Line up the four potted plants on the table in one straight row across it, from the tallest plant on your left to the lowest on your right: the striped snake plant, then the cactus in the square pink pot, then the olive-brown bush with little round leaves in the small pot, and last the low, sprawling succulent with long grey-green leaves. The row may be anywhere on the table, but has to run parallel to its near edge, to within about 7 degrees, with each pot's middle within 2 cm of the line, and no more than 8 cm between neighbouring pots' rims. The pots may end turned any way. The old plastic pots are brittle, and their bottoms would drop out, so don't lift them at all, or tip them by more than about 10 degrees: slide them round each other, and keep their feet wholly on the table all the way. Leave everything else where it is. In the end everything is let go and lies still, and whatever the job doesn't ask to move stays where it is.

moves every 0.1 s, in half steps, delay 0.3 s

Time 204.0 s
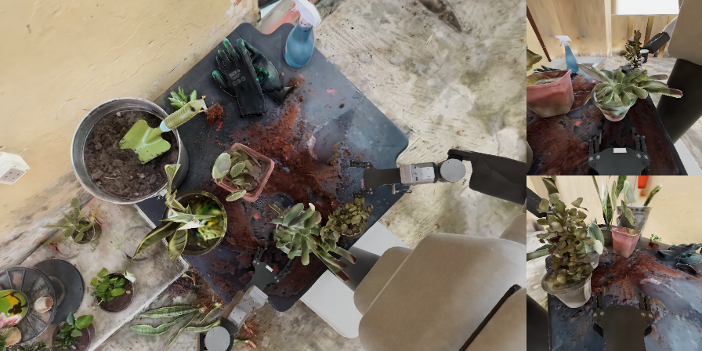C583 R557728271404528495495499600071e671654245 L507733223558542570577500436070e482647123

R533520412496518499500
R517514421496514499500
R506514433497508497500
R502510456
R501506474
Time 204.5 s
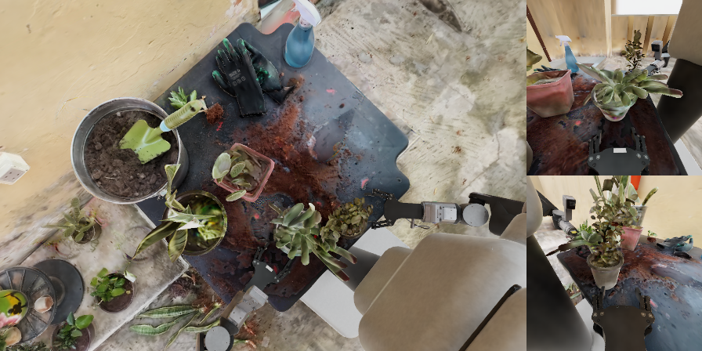C583 R569731251404527508509500600071e671647224 L507733223558542570577500436070e482647123

R504506490
R504506496
R503506500
R503504500
R503504500
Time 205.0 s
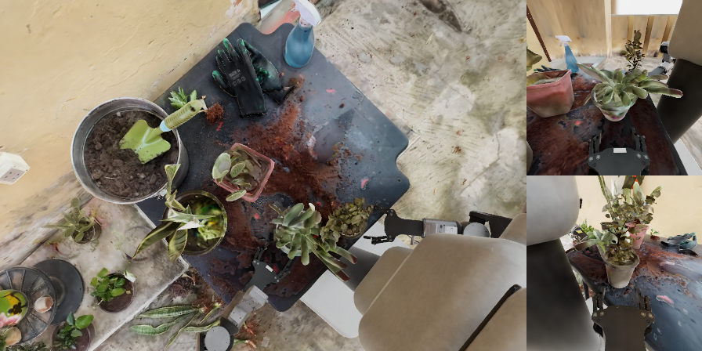C583 R569732243404528510511500599071e668645217 L507733223558542570577500436070e482647123

R503506500
R503504500
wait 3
R493502502500502500500
R486504501
R468506503500504503500
R454506507500506503500
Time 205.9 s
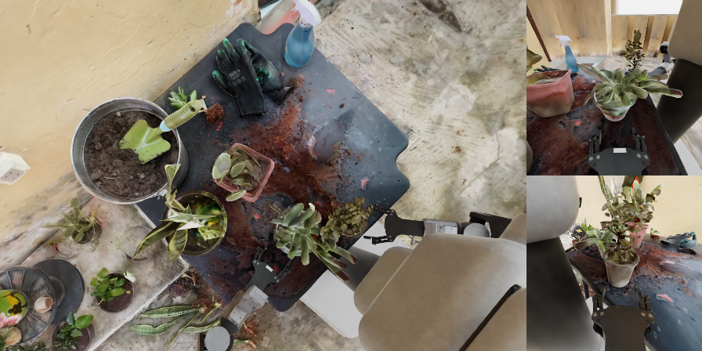C583 R569733243405528511511500599071e668645216 L507733223558542570577500436070e482647123

R449504509500506503500
R452502508
R457500518500504503500
R460498526501506501500
R457494545501510501500e494526513
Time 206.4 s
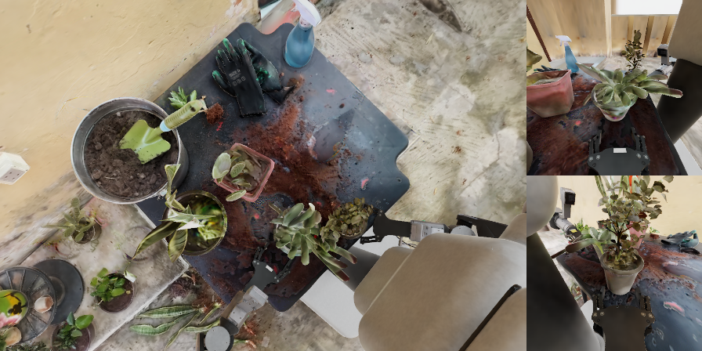C583 R561735243405528514515501599071e664650214 L507733223558542570577500436070e482647123

R452492559500514503500e491530519
R450492565501510501500
R453492568501510501500
R453490573503510503500
R453492576503508503500
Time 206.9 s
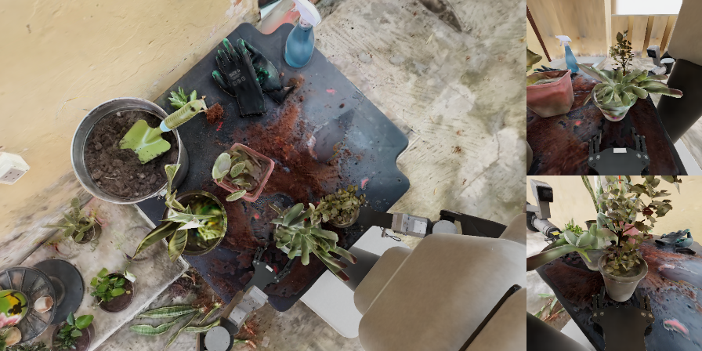C583 R551736253407529521523501597071e661657215 L507733223558542570577500436070e482647123

R452490575501506501500e485542538
R452490575e485542543
R450490571
R449490569
R447490571
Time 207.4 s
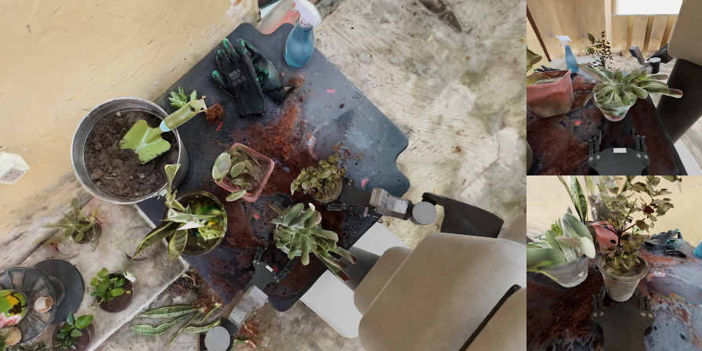C583 R540736269409530528530502595071e656666220 L507733223558542570577500436070e482647123

R446490570
R444492568
R444492568503498500500
R447492562
R450492560501498501500
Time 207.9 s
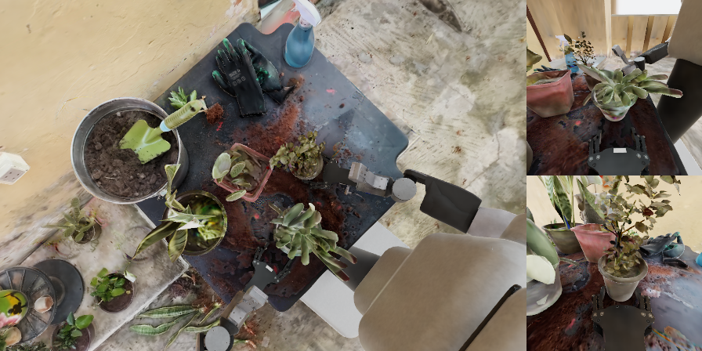C583 R528736285409530527529502596071e649676229 L507733223558542570577500436070e482647123

R457492548
R467492543504498501500
R478492528
R487494521
R498496509
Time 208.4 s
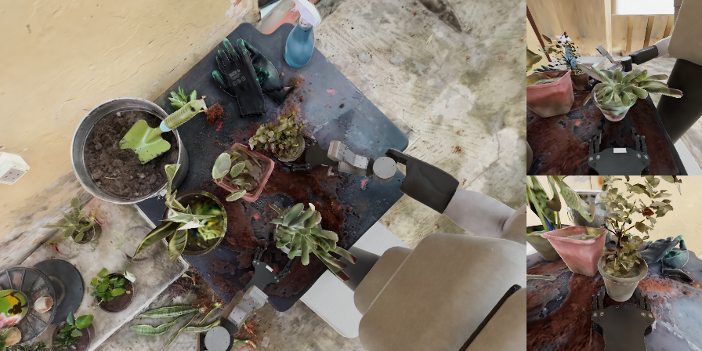C583 R516736297408530526527502596071e640684238 L507733223558542570577500436070e482647123

R504496504
R504496504
R504496504
R502494504
R502494504
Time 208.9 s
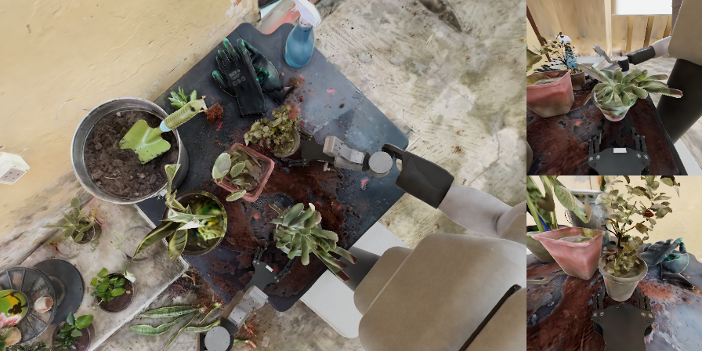C583 R515735300408530526527501596071e638685240 L507733223558542570577500436070e482647123

R500494503
R500496503
R500496503
R500496503
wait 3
R513498498 L505500507501498501500
R522496496 L509502511503494500500
R553496491 L525502520504488496500
R577492489499498499500 L537504530505486494500
R607492494499496499500 L544506531505490494500
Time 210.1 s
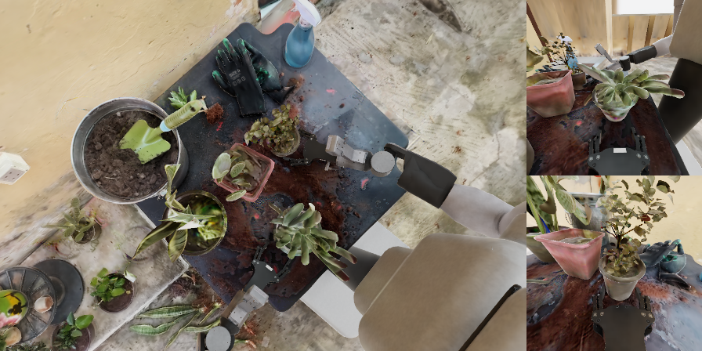C583 R516734300408529526527500596071e640684240 L507733223557541571578501438070e482647123

R620490500500494497500 L537506530504494496500
R629494505500494494500 L534504531501496499500
R629494508498494496500 L536500535501496499500
R631500510500496497500e552442490 L546496544501494499500
R630506511501496496500e543446490 L556494555501492499500
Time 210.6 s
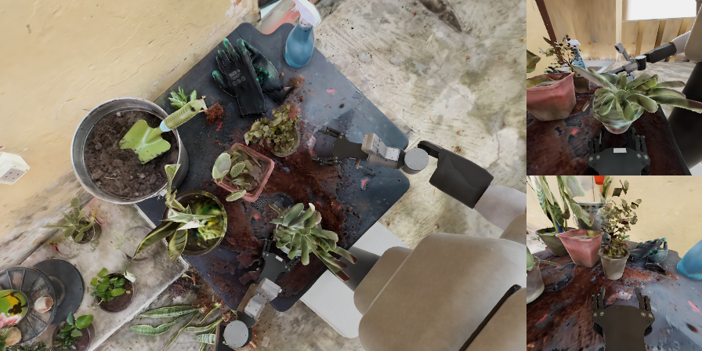C583 R539730300407528523524501597071e654674237 L514734231550537578584501446070e484651125

R634512512500496494500 L564492560503494497500
R633510514500494494500 L566492561503494497500
R623512513498496496500 L563492564503494497500e525550523
R615512512498496496500 L562490566503494497500e530552524
R594510509 L556490569503490497500
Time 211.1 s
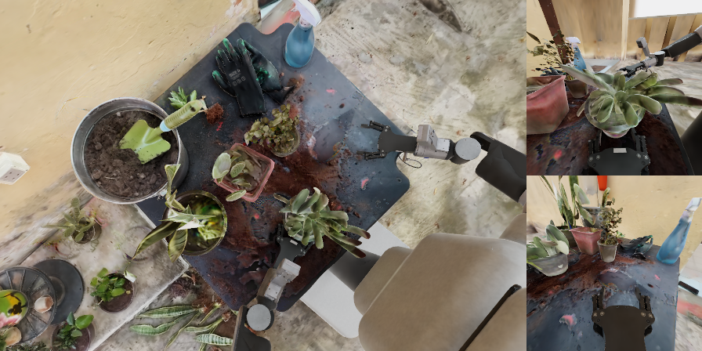C583 R570727303406527518519500598071e667660237 L524735242544538581588501452071e486658128

R577508507e509486502 L552490571504490498500
R550506501500498497500e501494499 L549490574504490498500
R533506502 L545490575501490499500
R516504501 L540490578501488499500
R508504500 L534490579503488497500
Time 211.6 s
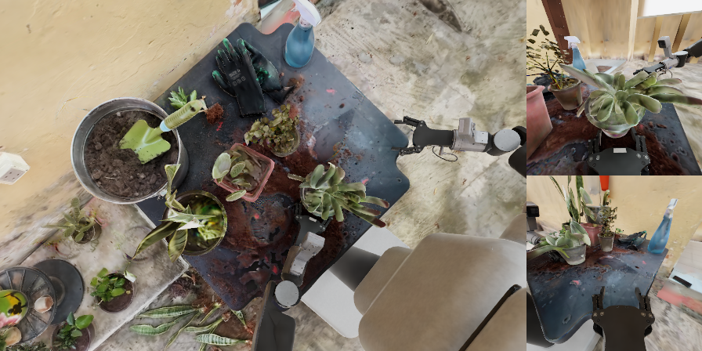C583 R593728305405529515516500599071e671653239 L536735259537538585591501460071e492670136

R504504498 L527492581503486497500
R504504498 L520492582503484500500e551544554
R503504497 L512490586503482500500e556540555
R501504499 L509490586501480499500
L499492585501480499500
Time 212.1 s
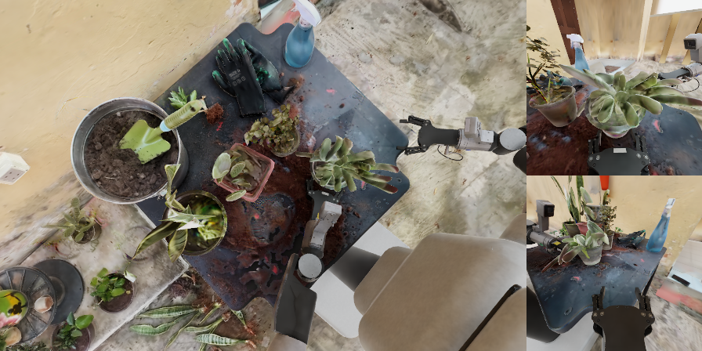C583 R595728306405529515516500599071e671653239 L544736277527538588596501471071e501681149

L495490587503478500500
L488490586503476500500
L485490586503478500500
L483492579501480499500
L483490573501478499500
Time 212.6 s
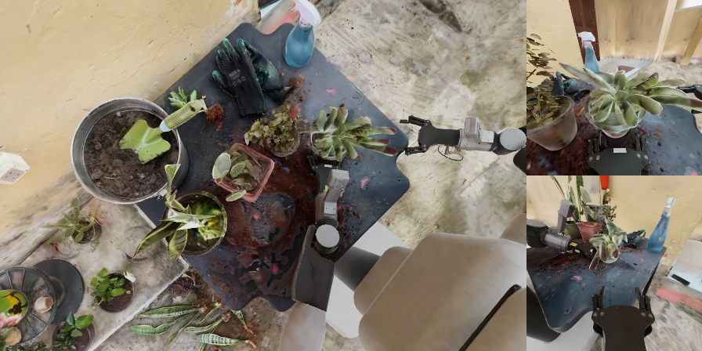C583 R596728306406529515516500599071e671653239 L544736297510539592599501489071e513688163

L485490559501482501500
L490490550501486501500
L493490534503492500500
L496490523503496500500
L496492510
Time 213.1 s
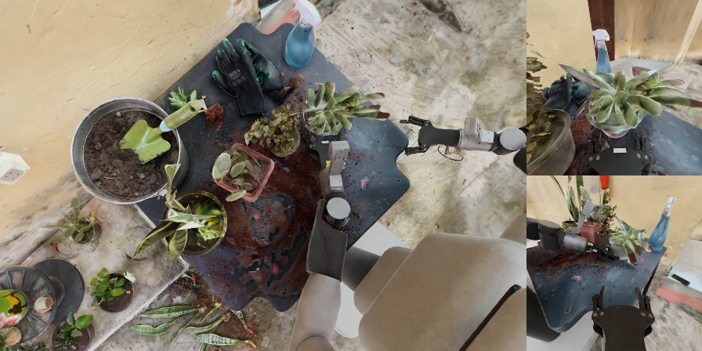C583 R596728306406529515516500599071e671653239 L540736313494539592600501507071e523690178

L497492500
L499492499
L499494501e489498503
L499494501e489496506
L499494501
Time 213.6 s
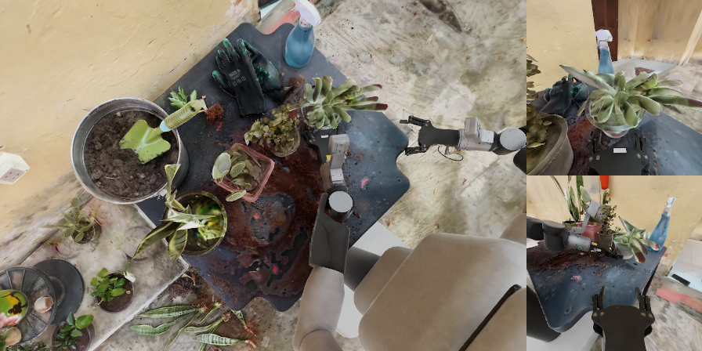C583 R596728306406529515516500599071e671653239 L540735316491538592600501509071e525689182

L499496501
L499496504
L500496503
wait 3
L501496490500502500500
L503496479499504499500
L507494456499516499500
L512494436496526499500
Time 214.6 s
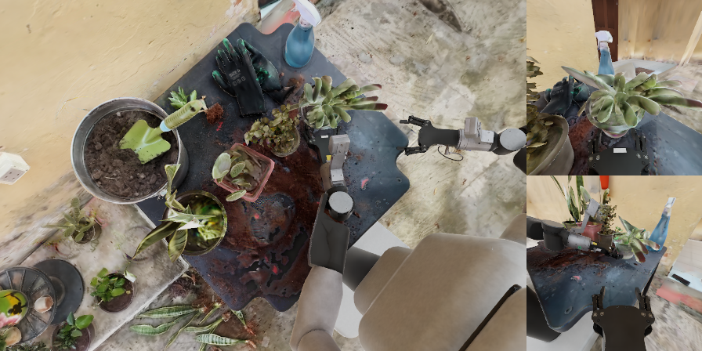C583 R596728306406529515516500599071e671653239 L540734316491538592600501509071e523689181

L498492418494516500500
L491482414
L493486421
L492490431497504500500
L496496453
